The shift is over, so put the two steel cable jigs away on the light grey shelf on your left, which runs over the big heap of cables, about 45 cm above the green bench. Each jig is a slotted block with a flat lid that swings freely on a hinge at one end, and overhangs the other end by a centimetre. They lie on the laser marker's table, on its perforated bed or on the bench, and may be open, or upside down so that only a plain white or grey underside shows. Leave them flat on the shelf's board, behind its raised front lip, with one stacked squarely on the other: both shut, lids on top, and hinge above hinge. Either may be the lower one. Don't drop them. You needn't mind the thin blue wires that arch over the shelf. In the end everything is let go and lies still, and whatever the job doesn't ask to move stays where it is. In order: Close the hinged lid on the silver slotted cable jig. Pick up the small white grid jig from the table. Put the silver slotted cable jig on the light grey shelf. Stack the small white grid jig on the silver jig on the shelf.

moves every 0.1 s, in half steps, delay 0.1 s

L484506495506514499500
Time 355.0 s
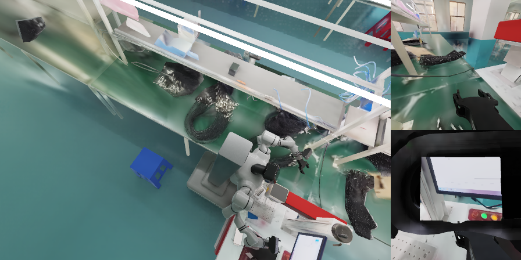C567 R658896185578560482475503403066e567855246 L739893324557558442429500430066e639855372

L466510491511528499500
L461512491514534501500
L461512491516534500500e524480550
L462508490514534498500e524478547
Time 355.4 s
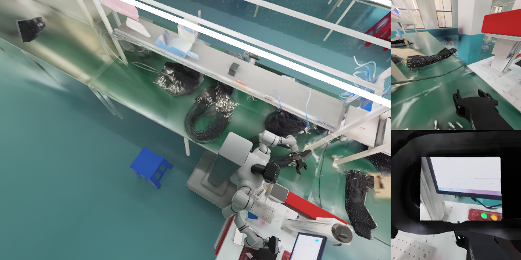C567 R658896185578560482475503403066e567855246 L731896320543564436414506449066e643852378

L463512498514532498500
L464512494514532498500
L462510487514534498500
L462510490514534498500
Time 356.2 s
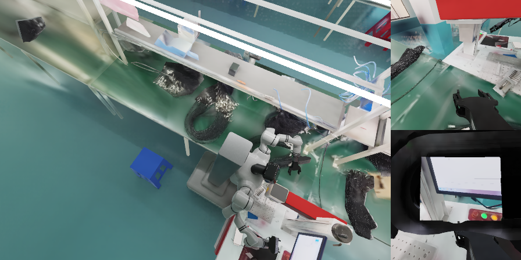C567 R658896185578560482475503403066e567855246 L715901317514576437401513493066e654846385

L462510490514534498500
L462510490514534498500
L463510491514534498500
L463510491514534498500
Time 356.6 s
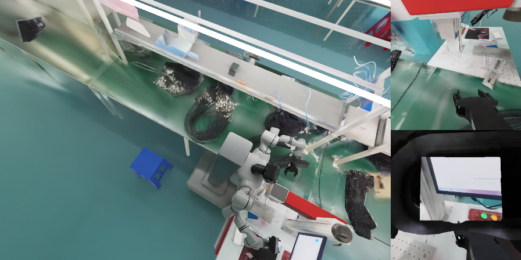C567 R658896185578560482475503403066e567855246 L706903315499582443403513520066e660844384

L463510491514534498500
L465510490514534498500
L465510490514534498500
L463510491514534498500
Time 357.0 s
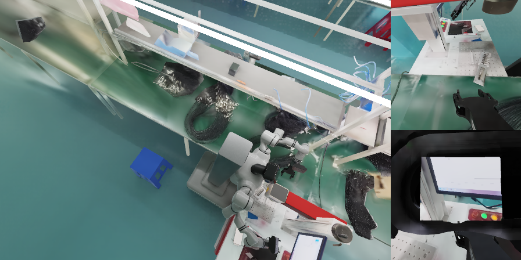C567 R658896185578560482475503403066e567855246 L698906313487588453411510544066e666841380

L463510491514534498500
L466510491514530498500
L472508490511526499500
L476506491508522499500
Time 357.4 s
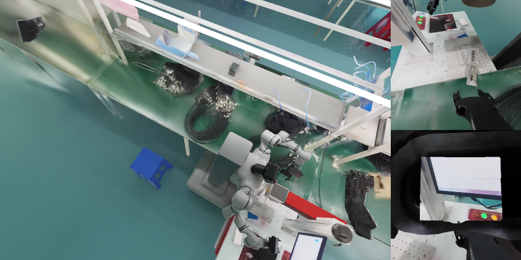C567 R658896185578560482475503403066e567855246 L691908311478592467424505564066e671840375

L487502494503512500500
L489502494503510500500
L487504497504510501500
L487504494504512501500
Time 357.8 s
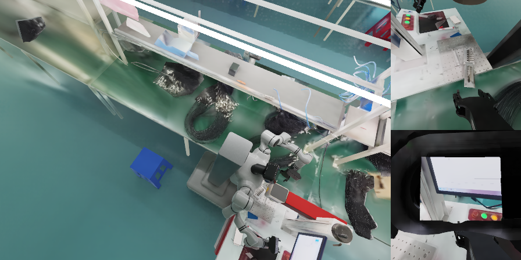C567 R658896185578560482475503403066e567855246 L688909311476593472430503572066e674839372

L485504496506512499500
L487504494504512498500
L487504494503510500500
L493502497503506500500
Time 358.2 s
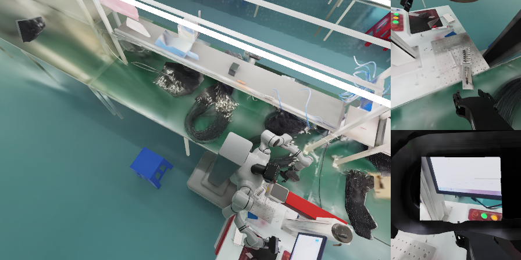C567 R658896185578560482475503403066e567855246 L685910310474594477436501577066e675839369

hold
hold
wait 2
L496504499501500498500
L493510499504500495500
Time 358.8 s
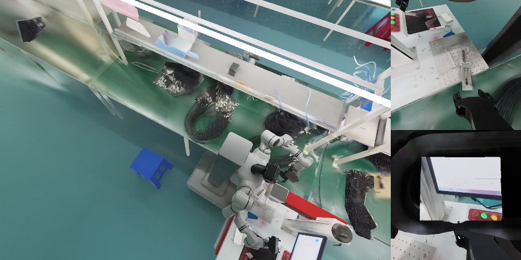C567 R658896185578560482475503403066e567855246 L684910310474594479437500578066e675839368

L493510499504500495500
L494512498504500495500
L496512499505500494500
L494510498504502495500
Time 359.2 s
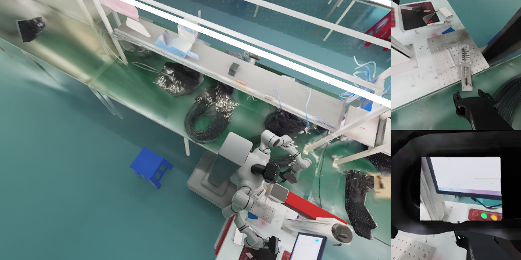C567 R658896185578560482475503403066e567855246 L683912310477596483437499578066e674840367

L494510498502502494500
L494512498503500493500
L494512498504500495500
L494510498504500495495
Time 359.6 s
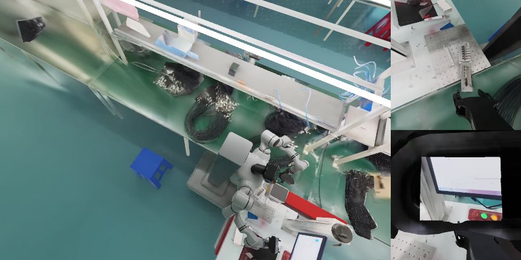C567 R658896185578560482475503403066e567855246 L682915310481597486438500578066e672841367

L494510498504500495495
L493510497502502494500
L494510498502500494500
L494512498504500495500
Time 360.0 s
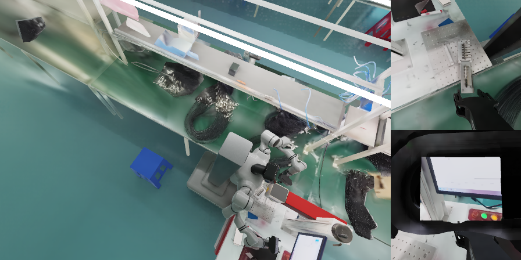C567 R658896185578560482475503403066e567855246 L681917310485598489438500578062e671842366

L494510498504500495500
L495510496
L497512497501500496500
L498510499
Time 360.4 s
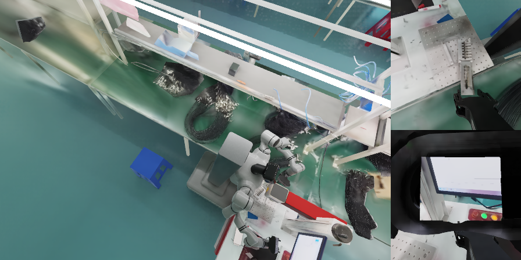C567 R658896185578560482475503403066e567855246 L680919309488599491438500578062e670844365

L497508497
L501512498
L500510500
L500506500
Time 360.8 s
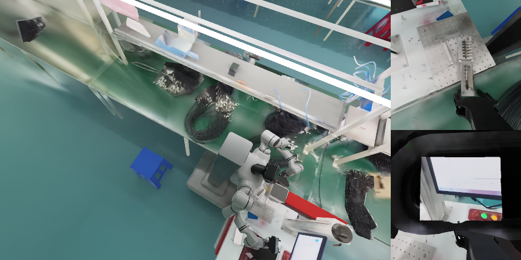C567 R658896185578560482475503403066e567855246 L680921309489599491438500578062e669844364

L497508500
L499508502
L500508500
L500508500
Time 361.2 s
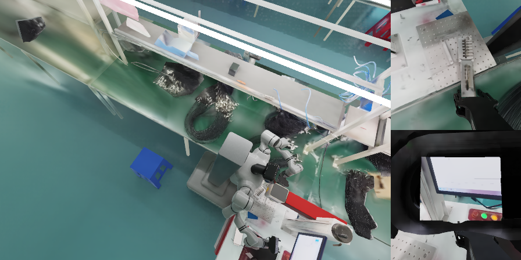C567 R658896185578560482475503403066e567855246 L680923309489599491438500578062e669845364

L498506499
L500500500
hold
L500498500
hold
L500498500500500500494
L500498500500500500494
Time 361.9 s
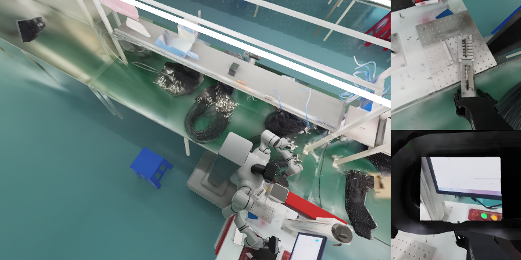C567 R658896185578560482475503403066e567855246 L680923309489599492438500578061e669845364

L501498498500500500487
L501500498500500500487
L500500500500500500487
L500500500500500500487
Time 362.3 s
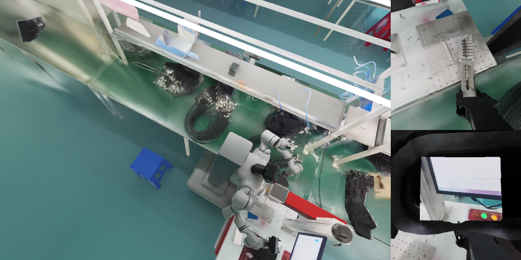C567 R658896185578560482475503403066e567855246 L680923309489599492438500578046e669845364

L500500500500500500487
L500500500500500500487
L500500500500500500494
L500500500500500500494
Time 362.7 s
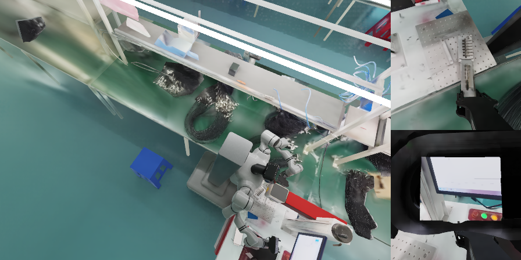C567 R658896185578560482475503403066e567855246 L680923309489599492438500578043e669844365

L497482497495498506494
L493464497491498511504
L488464511490490510500
Re471492485 L487470528492482509500
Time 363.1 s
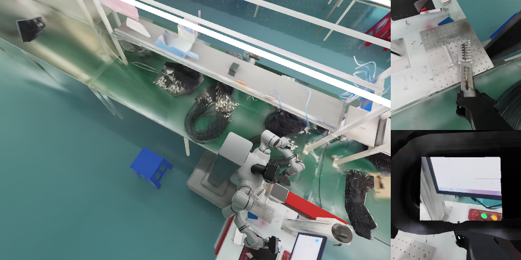C567 R658896185578560482475503403066e566855246 L678917309484598486435501576043e668844368

Re464490481 L485474544494474508500
R492500494 L481472546491470508500
L475470544490468510500
R503502505 L473466540488468511500
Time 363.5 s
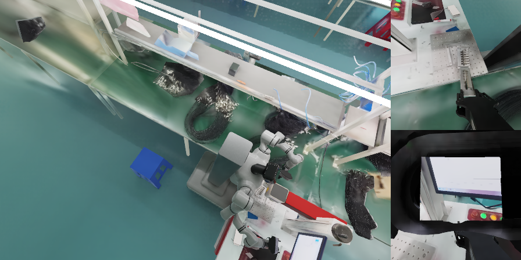C567 R657896185578560481475502403066e562854243 L674911317482595475421501561043e662845378

R482506506497488507500e458480466 L468460505483478515500
R461512507492478517500e445472450 L466456475479488516500
R463510495492486514500 L476468473484496510500
R463512504493484515500 L474474466484500510500
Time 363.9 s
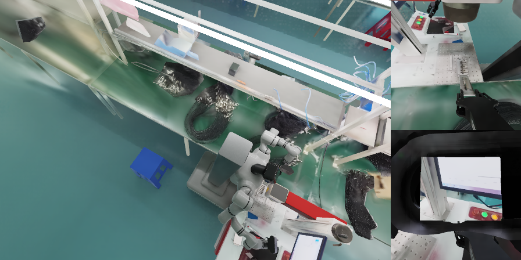C567 R653897186575564486485497401066e557851238 L669903316477590462415500552043e656846384

R456516513489474520500 L466470452479500514500
R445518507487472523500 L461476440475500516500
R500500500500500500500 L500500500500500500500
R500500500500500500500 L500500500500500500500
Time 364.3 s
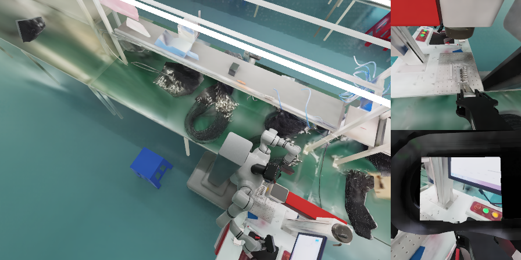C567 R647899187571570491497490401066e554848233 L665899310472584454415501552043e654847383

R494504508497492503500 L507504511
R490504502 L505502509
R496504502 L502502507
R496504502
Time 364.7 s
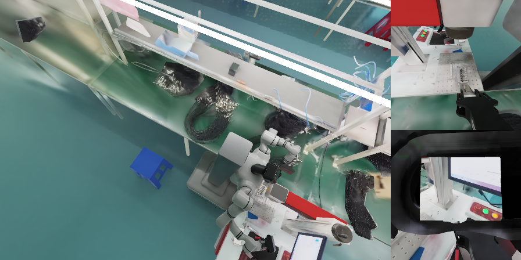C567 R647899187570571492500489401066e554848233 L666900311472584454415501552043e654847384

R496504502
R477510507497490510500 L490488484493500505500
R457516509491478518500 L478474464487500510500
R448516507488472521500 L467470448483500512500
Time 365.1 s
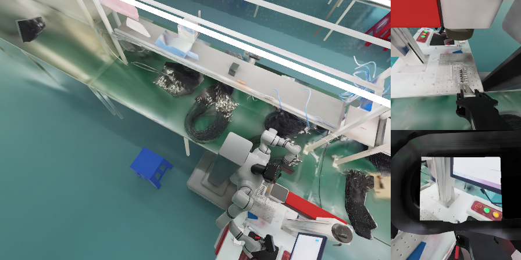C567 R644900188567574495506487401066e553846231 L665899309471583452415500552043e654847383

R447516509490474522500 L466474444484502510500
R447514509490474522500 L464484443484502510500
R450514508488472521500 L462490441481500511500
R450514508488472521500 L464498443483500512500
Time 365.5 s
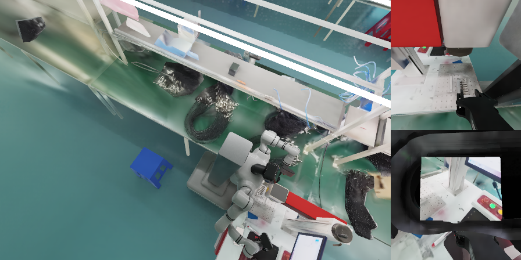C567 R633903190556583501528482406066e549842226 L658894298465574443415500553043e652849379

R450514508488474521500 L464504443483500512500
R448514507487474523500 L464514446483500512500
R448514507487472523500 L467518448484498510500e482506493
R448514507488472521500 L469526452486498512500e488504498
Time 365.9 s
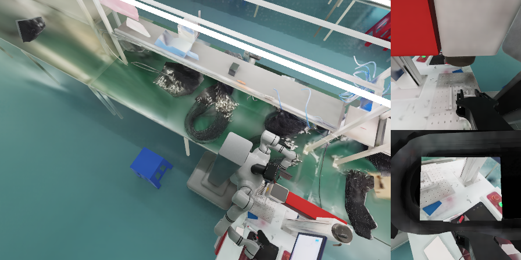C567 R623906192542591503549480416066e547838222 L651896287459563434415500553043e646853375

R448514507488474521500 L473532457486500512500
R445514507488474521500 L474538459487500510500
R447514506488474521500 L475544461489498507500
R447516506490474522500 L476548466e503502490
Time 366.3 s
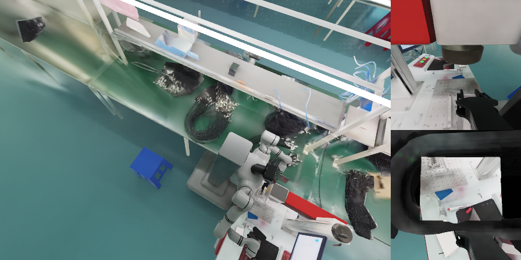C567 R613909194527596501568482429066e545834220 L646903278456553428415501553043e644854372

R448514507490472522500 L480552468e516498493
R448512507488472521500 L485554477
R448512507488474521500 L487558482
R445514507488474521500 L490552487
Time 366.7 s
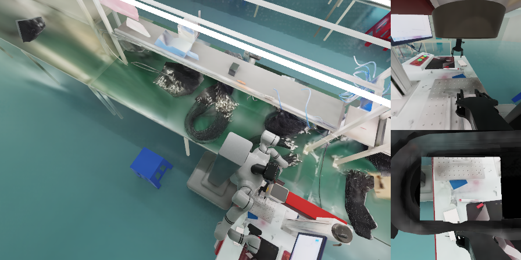C567 R601912196510599496585490448066e544832218 L642915271456552427415501552043e645854369

R448514507488472521500 L492544491e523498485
R447514509488474521500 L495526493502502501524e525494497
R448514507488474521500 L500508497502502501524
R468508505494484513500 L508500512505500497516
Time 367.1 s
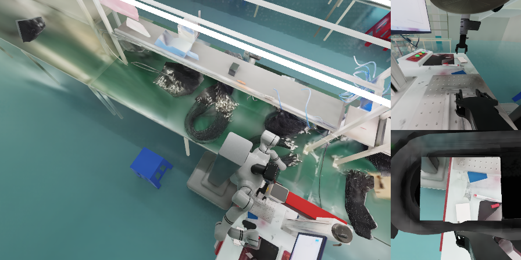C567 R592915197498599489593498464066e542831218 L641921270455552427415500552056e648854367

R490502500499496504500 L516500528509500495500
L526500544513500490500e525482546
L527498550516502490500e529478549
L529498547514500488500
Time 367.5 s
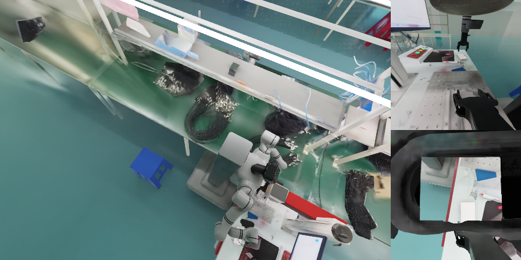C567 R589915197495599488595501468066e542831218 L645920277458560432415499552065e650852373

L516502528508500493500
L511504522507502495500
L512500523508502496500
L512498523507502495500
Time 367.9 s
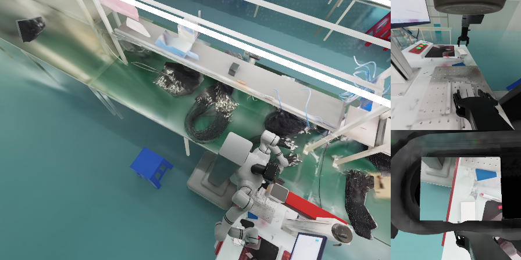C567 R589915197495599488595501468066e542830218 L648920281460565435415500552065e653850377

L511500519507500495500
L507502516505500497500
L506502515505502497500
L506500515
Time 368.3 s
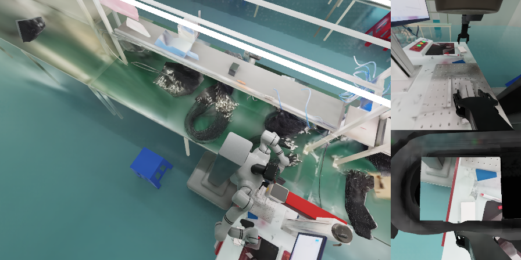C567 R589915197495599488595501468066e542830218 L650920285462569438414500552065e654849379

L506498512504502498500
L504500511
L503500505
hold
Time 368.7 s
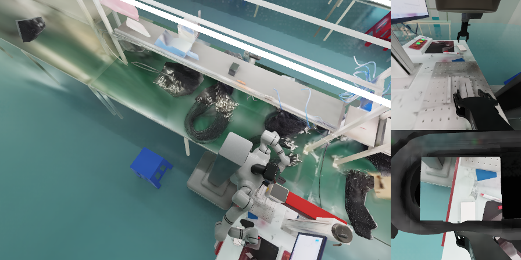C567 R589915197495599488595501468066e542831218 L651920287463570440415499552065e655848380

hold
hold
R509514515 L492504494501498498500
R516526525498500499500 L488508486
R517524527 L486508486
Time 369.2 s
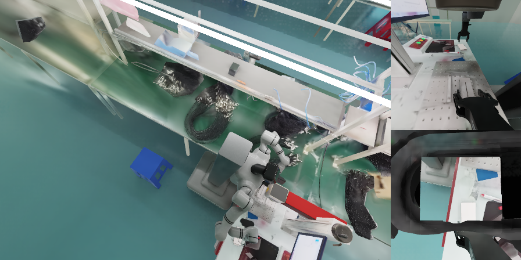C567 R590918199494599487595501468066e543832219 L650920286464571440414500552065e654848380

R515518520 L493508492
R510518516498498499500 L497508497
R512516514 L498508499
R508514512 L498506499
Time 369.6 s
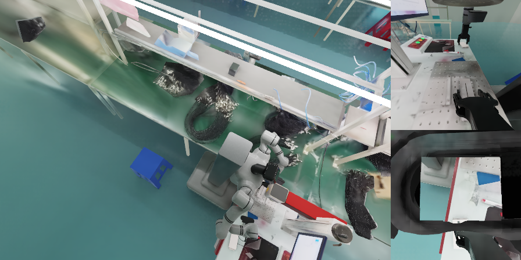C567 R592921202495599486595500469066e544835221 L650922285464571440414500552065e653849379

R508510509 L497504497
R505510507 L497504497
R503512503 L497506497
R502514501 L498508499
